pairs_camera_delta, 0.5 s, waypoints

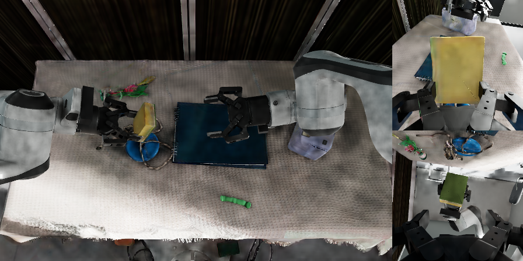R 31 -35 725, -99 12 12, 9 97 -24, 85. L -166 -13 768, 87 12 49, 12 89 -45, 58. Camera 851, 1 -37 -93

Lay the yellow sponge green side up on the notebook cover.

R: position x=-10 y=+8 z=-16 rotation rx=-5.9 ry=-3.7 rz=+6.9 grip=-1 | L: position x=+60 y=+4 z=-15 rotation rx=+4.3 ry=+19.1 rz=-3.2 grip=-40
